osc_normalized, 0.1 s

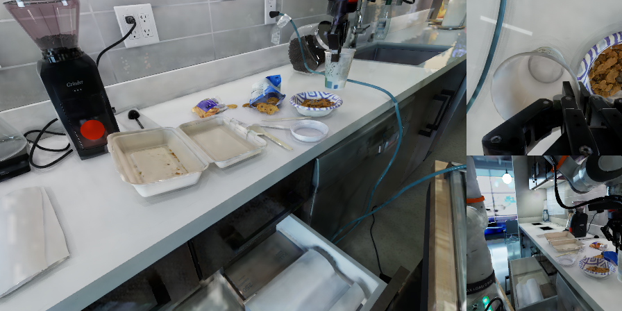R 428 -300 141, -1 -11 -99, -1 99 -11, 5. Camera 239 466 301, 52 -65 -56, -81 -58 -8

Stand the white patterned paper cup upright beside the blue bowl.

[-0.003, -0.002, -0.023, 0.000, 0.000, 0.000, 0.99]
